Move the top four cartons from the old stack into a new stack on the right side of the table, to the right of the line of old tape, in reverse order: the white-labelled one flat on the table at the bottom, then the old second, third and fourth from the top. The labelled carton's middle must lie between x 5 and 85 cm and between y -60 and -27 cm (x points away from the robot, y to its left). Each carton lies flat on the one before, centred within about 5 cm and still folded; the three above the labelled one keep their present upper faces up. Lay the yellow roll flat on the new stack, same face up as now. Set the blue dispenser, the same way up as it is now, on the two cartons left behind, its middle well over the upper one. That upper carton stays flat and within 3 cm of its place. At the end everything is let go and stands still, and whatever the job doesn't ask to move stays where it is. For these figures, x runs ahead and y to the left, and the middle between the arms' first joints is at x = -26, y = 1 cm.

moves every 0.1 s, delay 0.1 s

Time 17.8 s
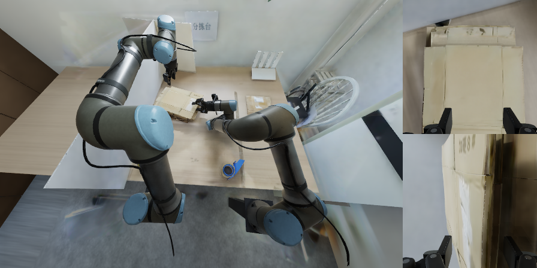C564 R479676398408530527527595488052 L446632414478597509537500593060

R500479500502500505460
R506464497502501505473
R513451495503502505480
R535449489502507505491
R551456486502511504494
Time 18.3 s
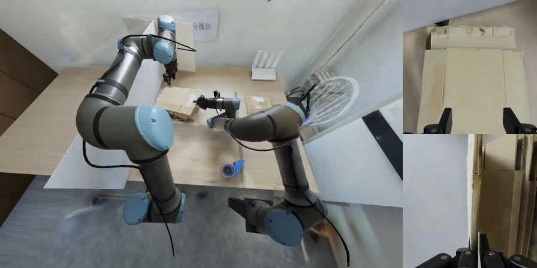C564 R482662396407522529520598490006 L446632414478597509537500593060

R568470486501516503495
R572482490500517501495
R577494493499519500495
R577497494499519499495
R578499494498520499495
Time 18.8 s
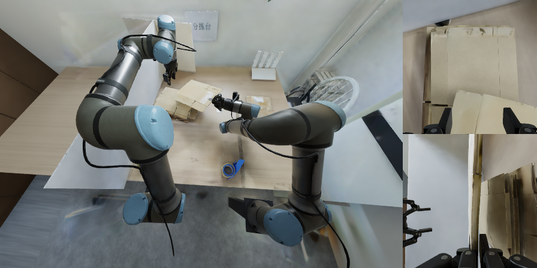C564 R513653391417519552514598486006 L446632414478597509537500593060

R578499494498520499495
R578499493498520499495
R578499493499520499495
R578500493498519499495
R578500494498519499495
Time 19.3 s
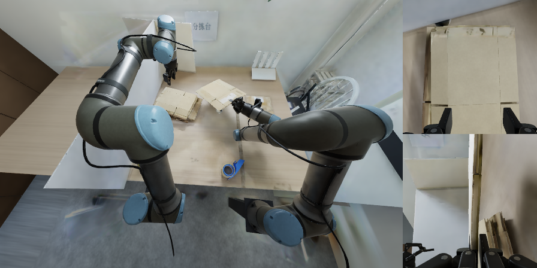C564 R549653388437523575510597479006 L446632414478597509537500593060

R578500494498519499495
R578499493499520499495
R578500493499520499495
R578500493498520499495
R576502494498519498495
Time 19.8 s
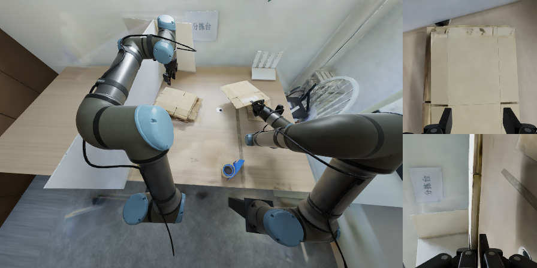C564 R584654385464526589505596474006 L446632414478597509537500593060

R574504494498519498495
R563515496497518499495
R555524498496517500495
R531537503496513500495
R515542505496509500495
